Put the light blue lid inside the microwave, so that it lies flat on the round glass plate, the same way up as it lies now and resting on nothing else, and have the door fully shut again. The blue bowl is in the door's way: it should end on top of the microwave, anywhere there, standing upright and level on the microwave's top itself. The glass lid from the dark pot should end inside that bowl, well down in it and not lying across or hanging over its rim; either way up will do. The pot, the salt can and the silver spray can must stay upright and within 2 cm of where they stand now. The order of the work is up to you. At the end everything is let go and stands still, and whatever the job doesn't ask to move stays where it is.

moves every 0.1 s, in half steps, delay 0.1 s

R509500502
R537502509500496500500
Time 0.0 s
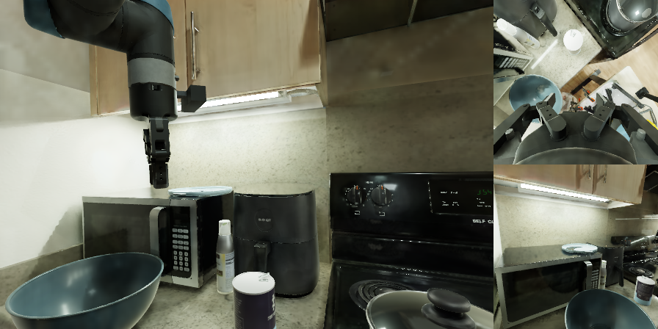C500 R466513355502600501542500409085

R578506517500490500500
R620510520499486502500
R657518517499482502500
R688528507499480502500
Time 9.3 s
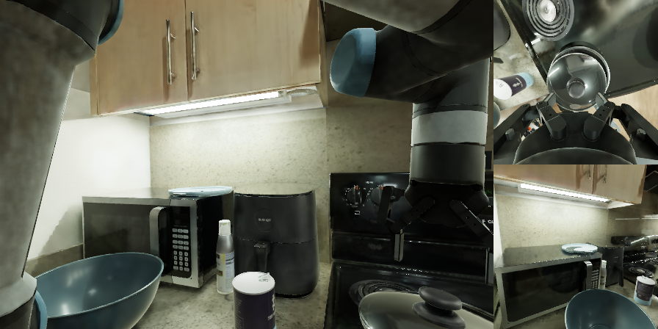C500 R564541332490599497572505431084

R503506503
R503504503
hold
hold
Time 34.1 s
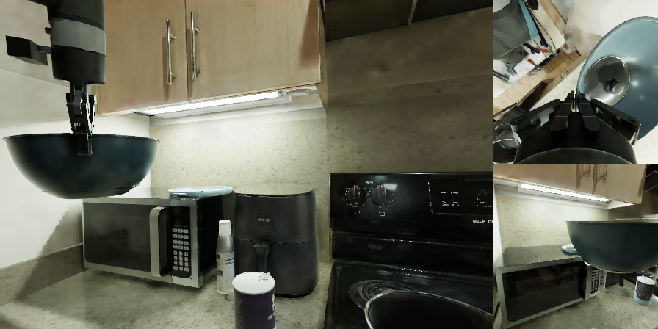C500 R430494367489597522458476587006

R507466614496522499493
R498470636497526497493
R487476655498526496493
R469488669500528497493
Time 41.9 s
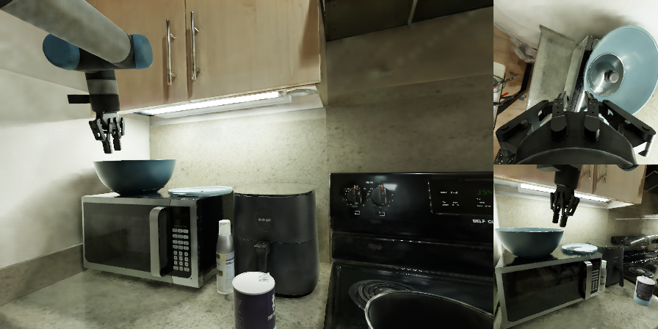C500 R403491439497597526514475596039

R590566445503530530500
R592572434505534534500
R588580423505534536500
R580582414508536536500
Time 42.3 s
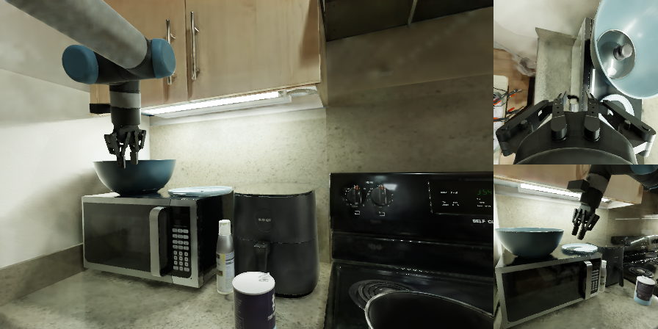C500 R420504428483594531537477590039

R569582412510536538500
R555580412512534535500
R542574418512532532500
R530568426510528528500
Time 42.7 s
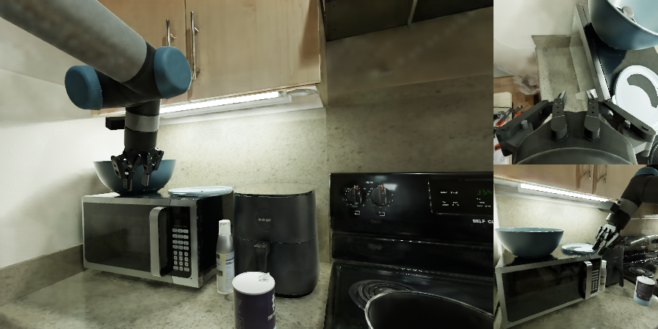C500 R430519412471586542560482578039

R520556438509524523500
R511544454508518518500
R505526473506510511500
R502512489503504505500
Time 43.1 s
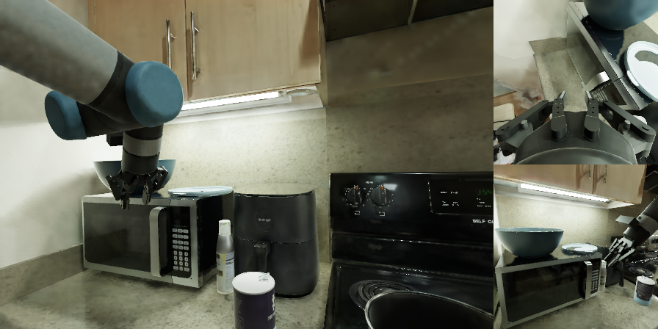C500 R433527403467580550571486569039

R500502497
hold
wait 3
R502508504499502502500
R507520519502506507500
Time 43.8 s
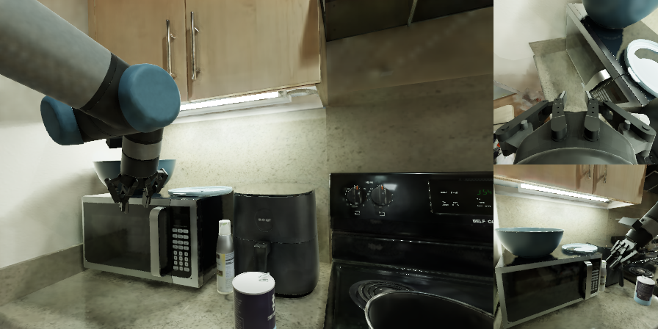C500 R433527403466579551571486569039

R515540537505512512500
R522556551508516518500
R524568555509520521500
R524572552509520523500
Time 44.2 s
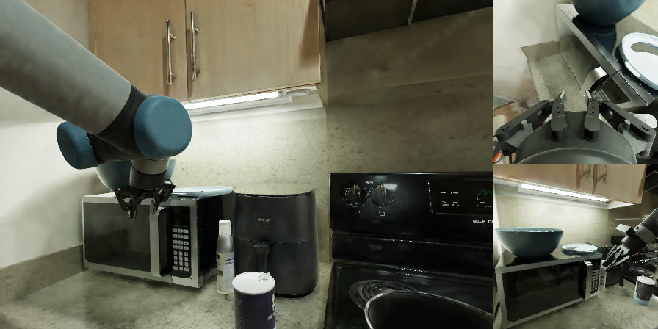C500 R437536411464574557578490562039

R517572544509520523500
R514564533507516522500
R507552522506512518500
R505534512504508511500
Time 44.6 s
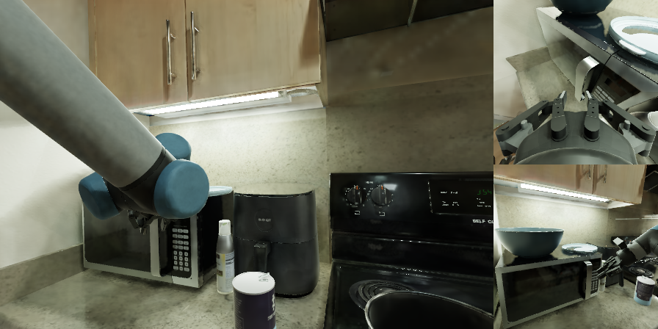C500 R440547417461566565585499553039

R500518506502504504500
R502506501
hold
hold
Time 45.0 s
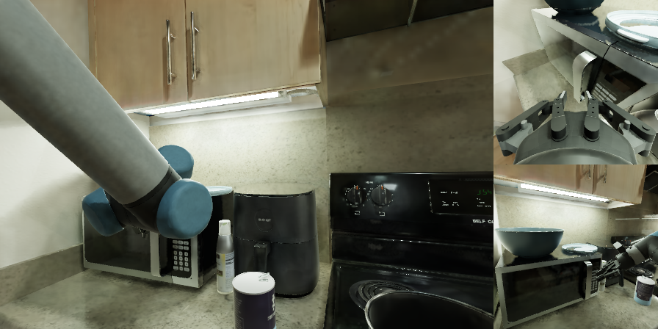C500 R440549418461565566586500551039

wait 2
R492502512
R487500521
R482500530
R484500528
R482500530
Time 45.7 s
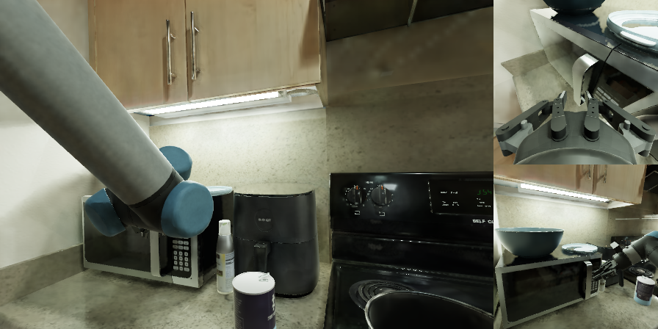C500 R437549422461565566586500551039

R482500530
R482498530
R482500508500502500500
R481500489500504500500
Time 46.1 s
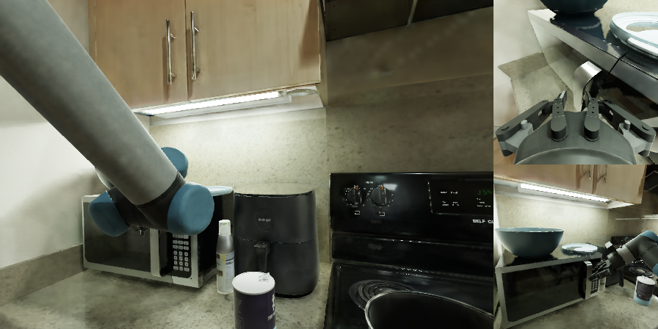C500 R434549426461565566586500551039

R480500474
R480498474500504500500
R480498474500506500500
R480498474500506500500
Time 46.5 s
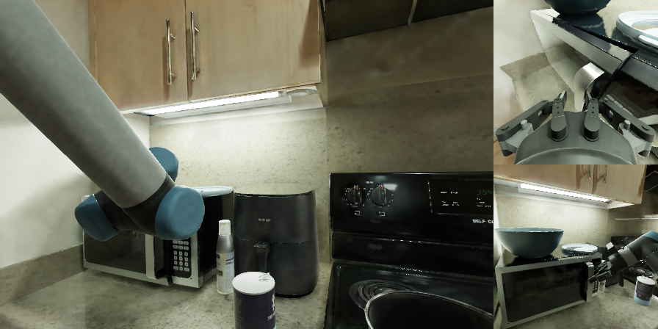C500 R431549422463565567588500548039

R478498473500506500500
R485498481
R483498480501504498500
R483498480501504498500
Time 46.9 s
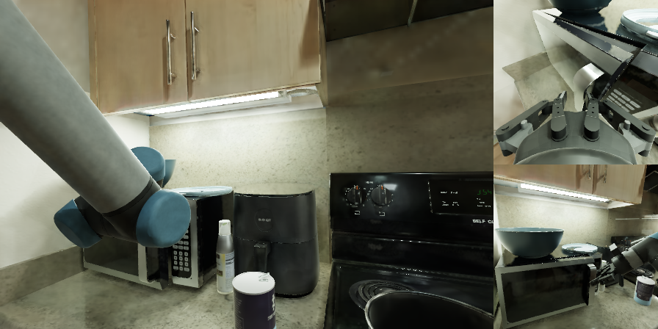C500 R428549418465565568589501545039

R477498475
R477498475500506500500
R477498475
R478498473500506500500
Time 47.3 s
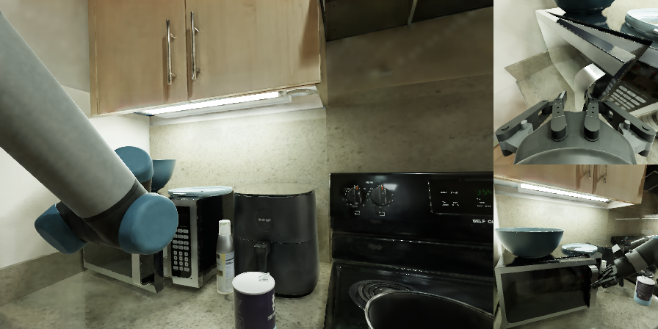C500 R424549413468565569591500542039

R478498473500506500500
R483498480
R482498481500504500500
R480498483501504498500
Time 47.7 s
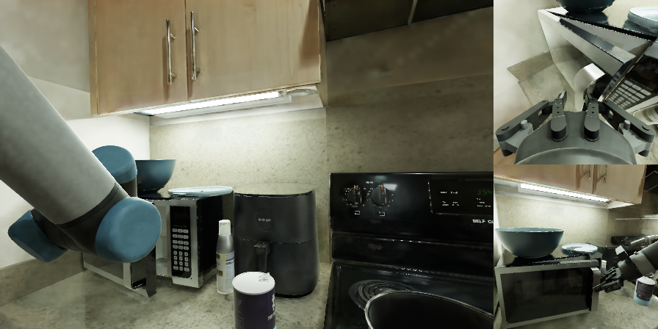C500 R421549410469565570592501540039

R474498478501506498500
R474498478
R474498475500506500500
R474498475
